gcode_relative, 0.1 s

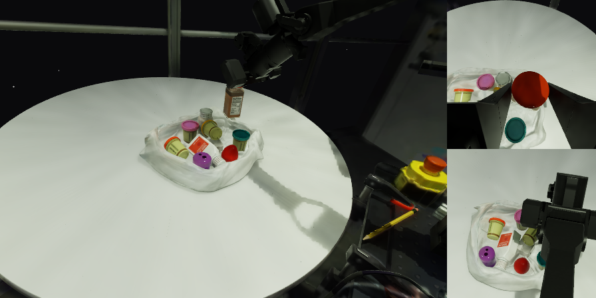R 544 -88 176, 68 -12 -73, -17 -99 0, 43. Camera 219 453 398, 43 -70 -58, -80 -59 12

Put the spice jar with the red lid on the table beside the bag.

G91 G1 X0.8 Y0.0 Z-1.9 A0.0 B0.0 C0.0 S0.0
